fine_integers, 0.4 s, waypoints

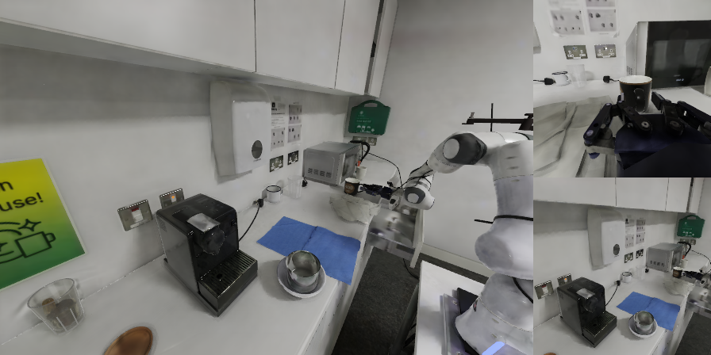R 524 -523 67, 100 -8 -2, -8 -100 -1, 61. Camera 287 705 545, 61 -71 -36, -76 -65 0
52369,-52288,6696,22068,-961,21669,6077

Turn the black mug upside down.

52656,-52481,6924,22030,-740,21804,0
